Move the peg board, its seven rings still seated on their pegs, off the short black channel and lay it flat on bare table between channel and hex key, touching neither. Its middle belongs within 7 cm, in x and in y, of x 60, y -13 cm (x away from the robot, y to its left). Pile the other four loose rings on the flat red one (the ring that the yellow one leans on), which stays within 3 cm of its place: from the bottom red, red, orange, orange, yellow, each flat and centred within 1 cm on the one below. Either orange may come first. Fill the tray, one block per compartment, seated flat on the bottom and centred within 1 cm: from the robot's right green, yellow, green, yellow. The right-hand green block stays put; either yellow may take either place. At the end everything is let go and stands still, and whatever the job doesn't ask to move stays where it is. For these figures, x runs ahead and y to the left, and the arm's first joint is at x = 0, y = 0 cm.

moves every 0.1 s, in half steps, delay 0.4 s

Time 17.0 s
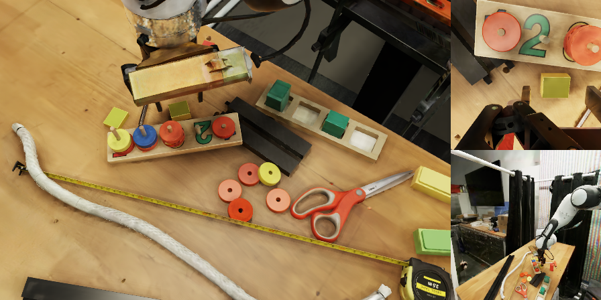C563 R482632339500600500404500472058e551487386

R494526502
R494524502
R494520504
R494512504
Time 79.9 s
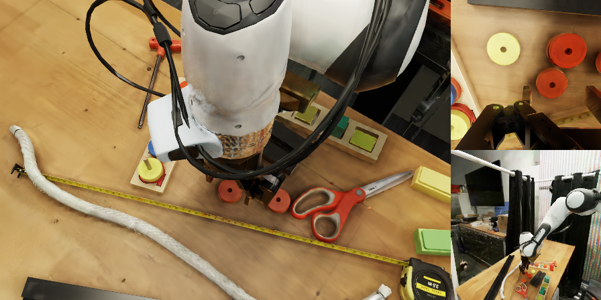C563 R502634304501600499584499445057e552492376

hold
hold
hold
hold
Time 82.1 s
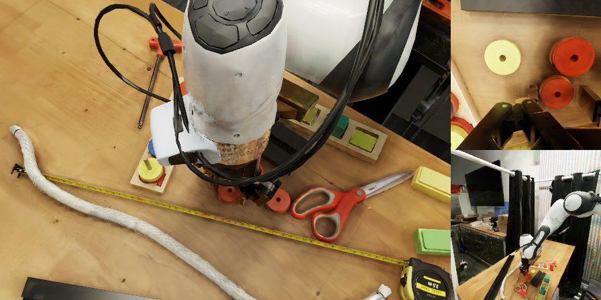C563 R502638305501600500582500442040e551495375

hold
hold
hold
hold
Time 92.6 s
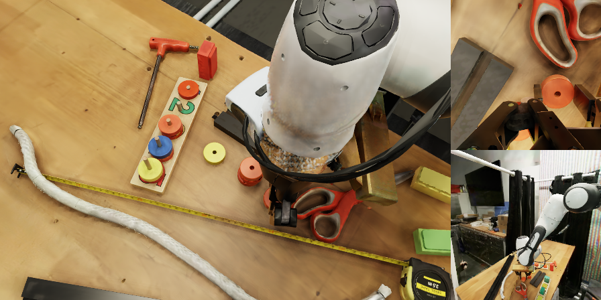C563 R518633300500600500491500400035e566487366

R476494565
R486520542496496498490
R501522518496496498490
R510516504496496498490
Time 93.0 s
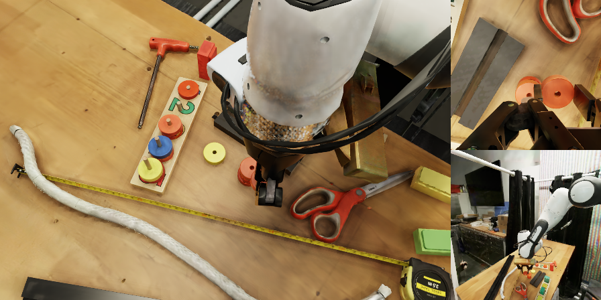C563 R513626305499600502490502401035e567482370

R510508500496494498490
R508500498496494498490
R508496498496496498490
R508496498
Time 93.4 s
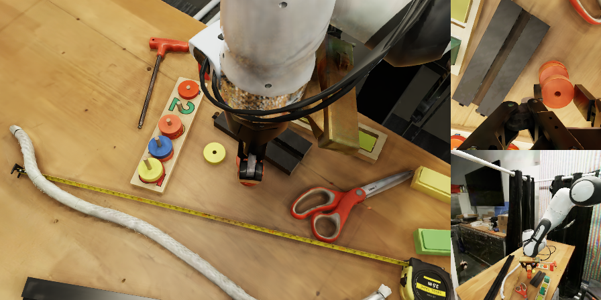C563 R509627311499600502489502401035e565481373

R508506500
R508514500
R508514502
R506512500
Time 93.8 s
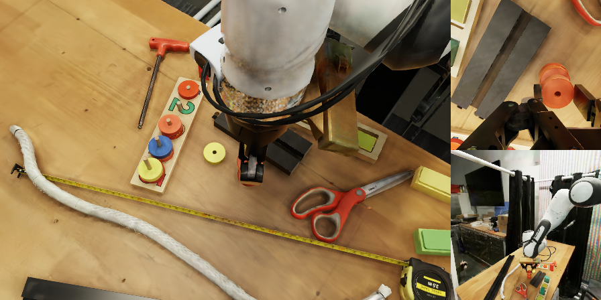C563 R509628311500600501490501401035e565482372

R504506500
hold
hold
hold
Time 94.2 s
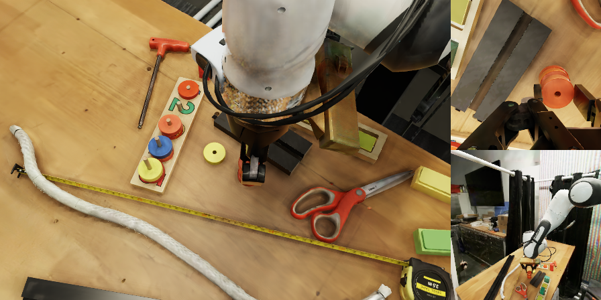C563 R510629311500600500491500400035e565482372

R502500498500498500514
R502498500500500500514
R500496500500500500514
R500494500500500500508
R510486510502500498500
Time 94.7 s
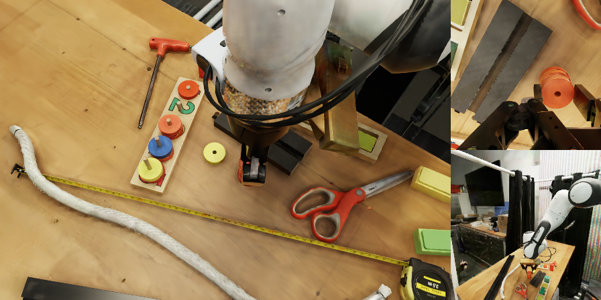C563 R510630311500600500491500400035e564483372

R519476523506500496500
R519466523506500496500
R517456521506500496500
R492446510502494500500
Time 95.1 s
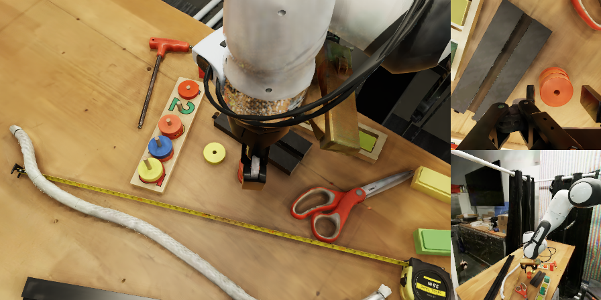C563 R510630311500600500491500400049e565482372

R468440501500490502500
R453476526502472498507
R446514552506454492507
R432534554504446494506
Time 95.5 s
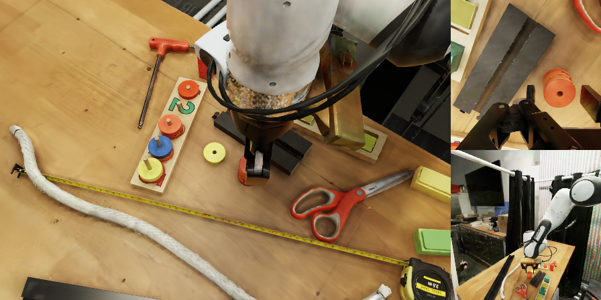C563 R511627312501600501492501400049e565481373

R418542541500444500500
R431542520500458502500
R450540504500470502500
R470530493500482502500
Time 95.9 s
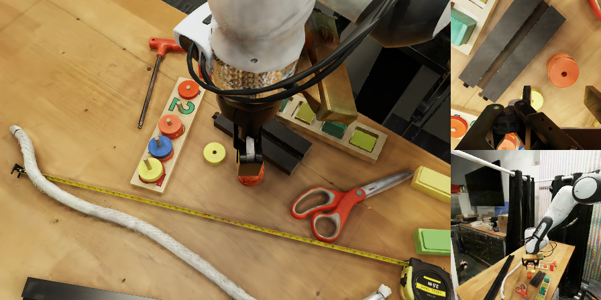C563 R506624316500600500506500400056e565480376

R480518487502490502500
R482508489502494502500
R482502493502496504500
R482500495
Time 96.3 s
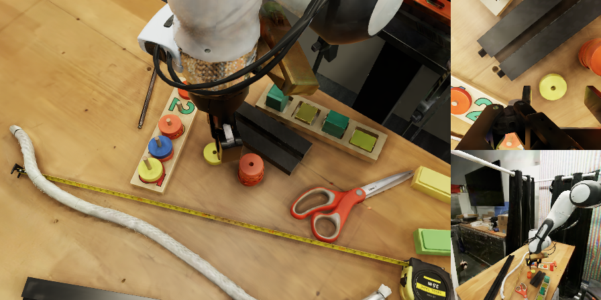C563 R498630322501600499526499403056e558484378

R484502497
R486510499
R490522500
R494520500
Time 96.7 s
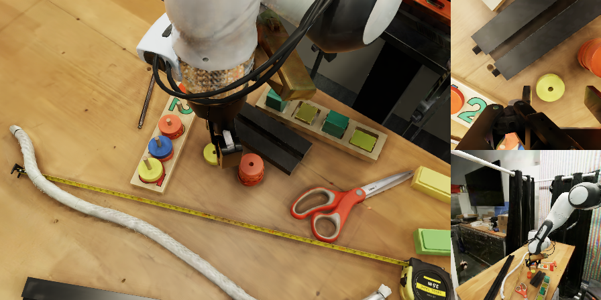C563 R498631320502600499528499404056e557485378

R496516500
R496508500
hold
hold
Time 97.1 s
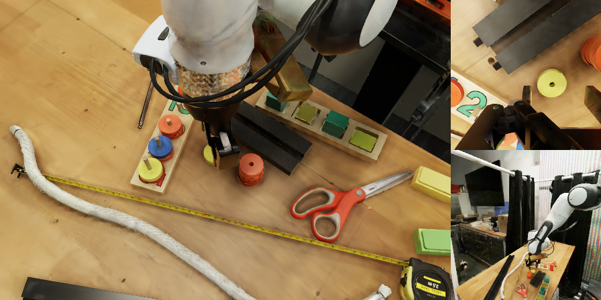C563 R496632320500600500530499405056e556486378

hold
hold
hold
hold
